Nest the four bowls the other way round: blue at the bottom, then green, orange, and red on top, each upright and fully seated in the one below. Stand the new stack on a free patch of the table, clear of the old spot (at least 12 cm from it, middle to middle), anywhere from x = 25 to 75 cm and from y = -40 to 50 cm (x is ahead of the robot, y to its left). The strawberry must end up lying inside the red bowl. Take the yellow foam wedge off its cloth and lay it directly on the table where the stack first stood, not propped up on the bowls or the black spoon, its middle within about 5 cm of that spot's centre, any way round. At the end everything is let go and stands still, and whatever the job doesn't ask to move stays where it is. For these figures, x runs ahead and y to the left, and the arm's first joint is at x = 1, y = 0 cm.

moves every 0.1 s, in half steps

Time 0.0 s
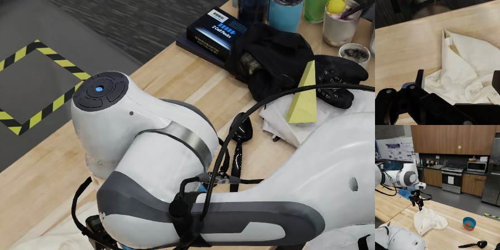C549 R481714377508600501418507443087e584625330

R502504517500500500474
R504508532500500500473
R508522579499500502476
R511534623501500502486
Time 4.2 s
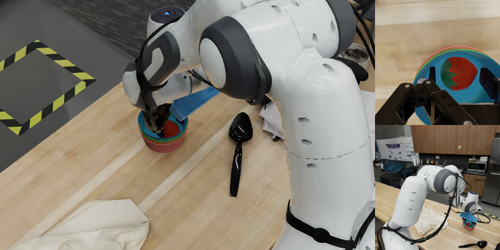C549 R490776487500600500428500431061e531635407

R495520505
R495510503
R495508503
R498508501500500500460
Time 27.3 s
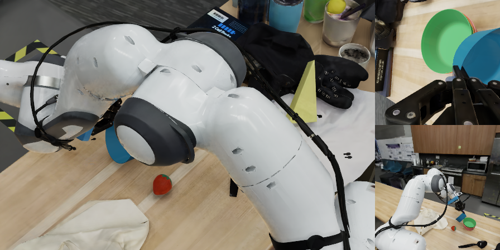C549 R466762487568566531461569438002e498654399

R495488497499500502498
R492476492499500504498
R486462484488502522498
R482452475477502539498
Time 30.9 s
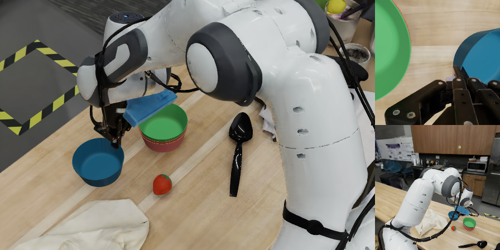C549 R458778476487598484437479425002e526642413

hold
hold
R500500500500500500528
R500500500500500500528
R500500500500500500526
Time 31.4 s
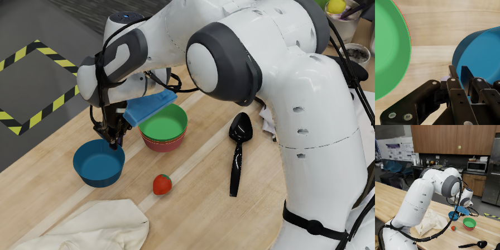C549 R458778476487598484437479425018e526642413

R500500500500500500516
R500486500500500500507
R500474500
R506446502503500497500
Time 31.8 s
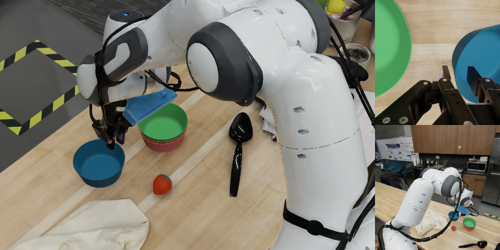C549 R458776477486598485437480425029e526641412

R513422499506500493500
R547428502520500478500
R579442506534500466500
R602474506542502457500
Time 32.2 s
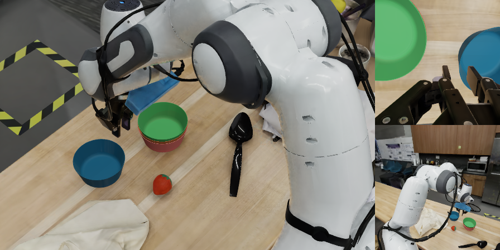C549 R464767479495600495437493423029e527635406

R606498507546504458500
R578524502535504470500
R551538501522504481500
R526538503513504491500
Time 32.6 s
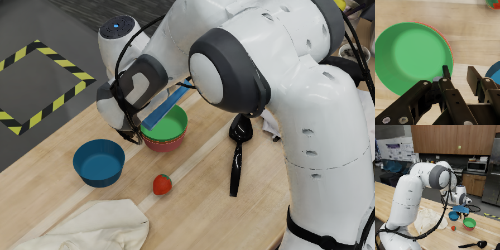C549 R476770479509599510437514423029e526632400

R512532509510504494500
R503524513507502496500
R496518514507502498500
R493512513505502497500
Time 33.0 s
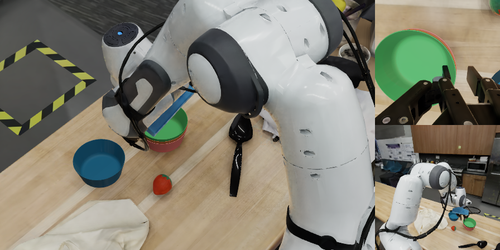C549 R477772478510599511437515424029e526632401

R494510513505502497500
R494508513505502497500
R494508513505502497500
R493508513505502497500
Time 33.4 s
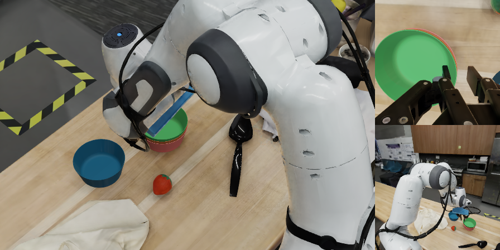C549 R477772479510599512437516424029e525632401

R493508511
R494506509
R496502509
R498500506
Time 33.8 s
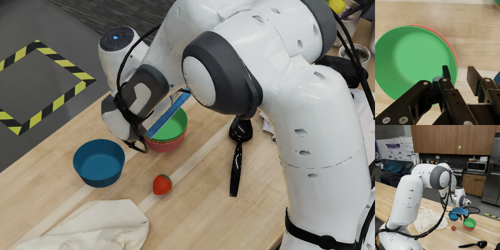C549 R476773480511599513437517425029e524633401

R501498504
hold
hold
hold
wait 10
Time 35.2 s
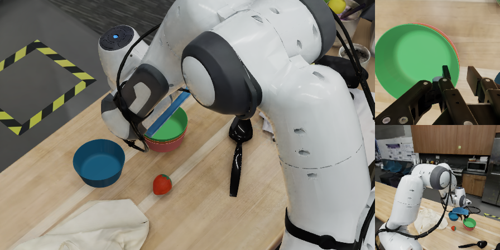C549 R476773481511598514437517425029e524634401

R501500496500500500470
R501500496500500500470
R501500496500500500473
R501500496500500500483
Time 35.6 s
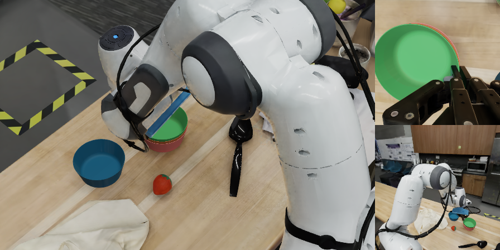C549 R476773480511598514437518425005e524634401

R501500496500500500493
hold
R501484498
R501468498
R501440496
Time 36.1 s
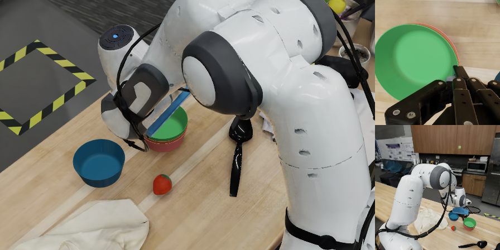C549 R476772481511598514437518425002e525633401

R501414496
R487408486
R474412474
R438444446
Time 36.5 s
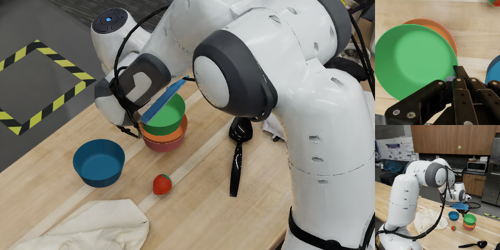C549 R474761480512598515437519425002e527629396

R406474424
R377500403
R360512395
R360514403
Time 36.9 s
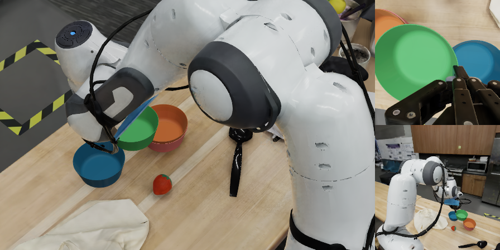C549 R457759464511598514438517424002e524628391

R365516417
R394516447
R421516471
R453512496
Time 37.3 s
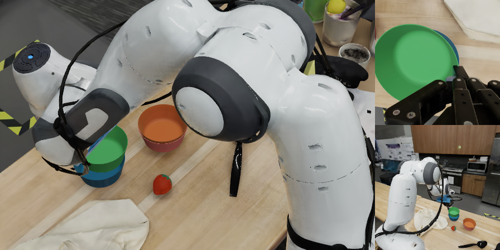C549 R442760452510599513437517424002e518630389

R475508510
R486506515
R488504513
R489504511
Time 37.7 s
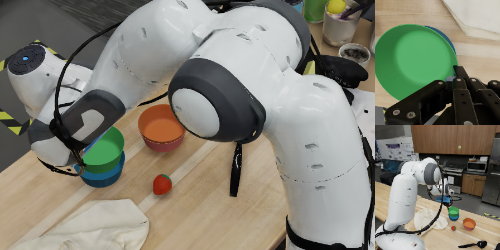C549 R441761453511599513437517424002e517631390

R491504510
R494504509
R497502505
hold
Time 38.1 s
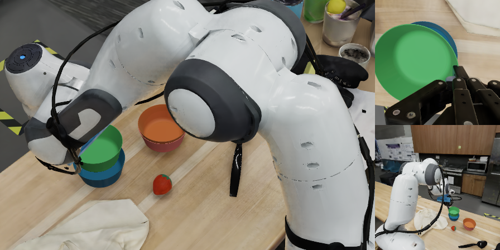C549 R440761454511598513437517425002e516632391

hold
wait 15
R498516501
R495534505
R494562507
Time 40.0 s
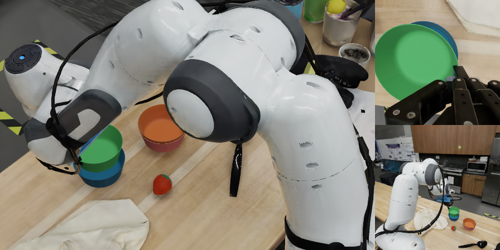C549 R440762454511598514437518425002e516632391

R492588508
R487588509
R483580508
R481554509
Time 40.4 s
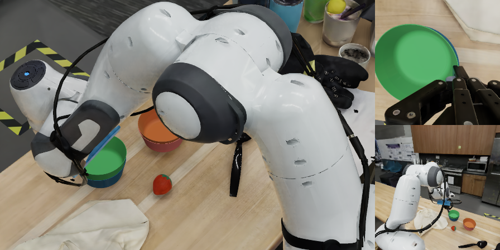C549 R441772454513598513437518424002e512636394

R480532511
R478516513501500504528
R480512513501500504528
R482496512501500504526
